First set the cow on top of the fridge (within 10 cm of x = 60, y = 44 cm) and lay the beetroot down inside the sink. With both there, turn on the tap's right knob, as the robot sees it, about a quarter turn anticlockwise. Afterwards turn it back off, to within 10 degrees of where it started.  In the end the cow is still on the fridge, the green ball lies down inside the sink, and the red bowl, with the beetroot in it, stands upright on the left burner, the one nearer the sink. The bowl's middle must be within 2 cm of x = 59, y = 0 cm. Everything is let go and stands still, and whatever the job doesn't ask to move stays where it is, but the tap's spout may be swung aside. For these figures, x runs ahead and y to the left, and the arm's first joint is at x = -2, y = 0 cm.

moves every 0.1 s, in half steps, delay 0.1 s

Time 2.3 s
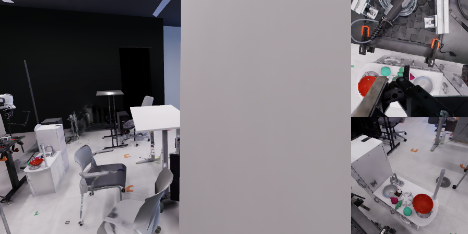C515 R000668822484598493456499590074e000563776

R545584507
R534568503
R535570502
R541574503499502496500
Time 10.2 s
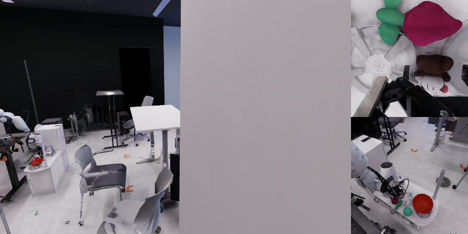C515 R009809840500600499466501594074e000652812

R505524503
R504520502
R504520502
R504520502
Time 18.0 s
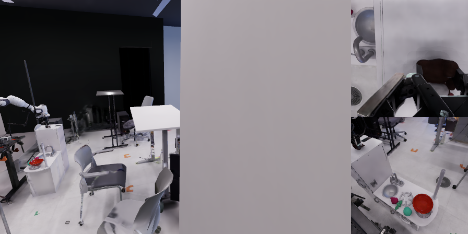C515 R000719915498600500465499594042e000603834

R513500500
R509500498
R503500497
hold
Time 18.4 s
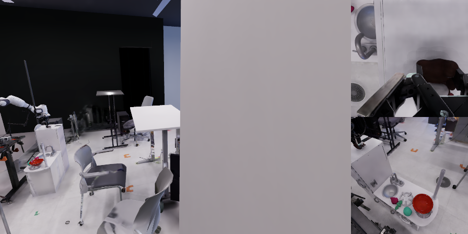C515 R000719915500600500467500594042e000603834

hold
hold
hold
R497500500500498500528
R497500500500500500528
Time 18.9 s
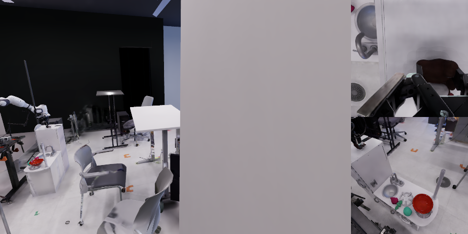C515 R000719915500600500467500594042e000603834

R497500500500500500528
R497500500500500500521
R497500500500500500512
hold
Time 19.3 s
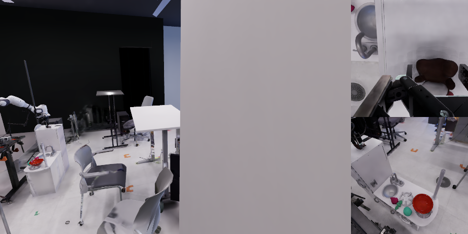C515 R000719915500600500467500594070e000603833

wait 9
R502468499
R502438499
R511396488498510501500
R519362476500522503500
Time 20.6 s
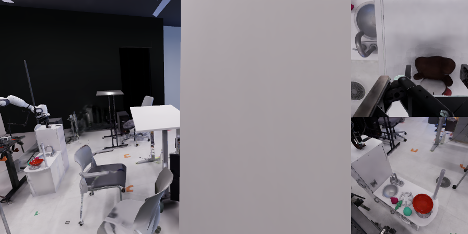C515 R000715916501600501468500595070e000601832

R525378448498530504500
R527406426499532506500
R521446421498528507500
R508492416499528508510
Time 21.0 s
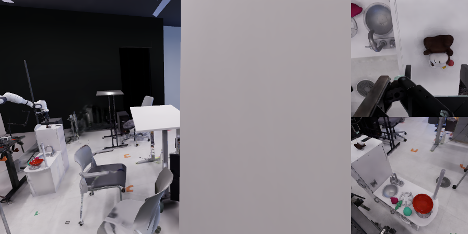C515 R000699910503600501480500598070e000595828

R499522413499528508510
R494538414501528507508
R492530437502522506500
R493532438504522505500
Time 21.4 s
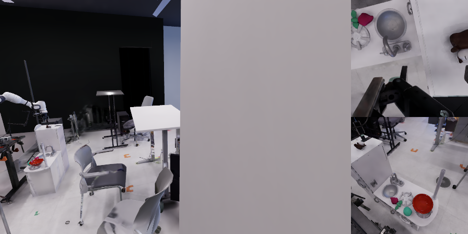C515 R003704897501600498494502600080e000592824

R495532437504524505500
R497538427505526503500
R497528443504520502500
R496530441504522502500
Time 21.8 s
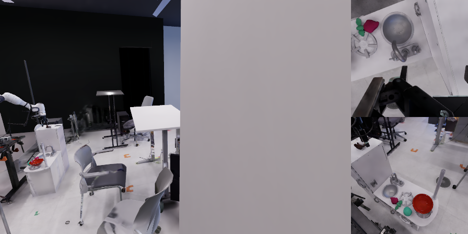C515 R004711887500600499505501600080e000591822

R495534440504524502500
R497542433505528503500
R497530446504522505500
R500534443503522503500
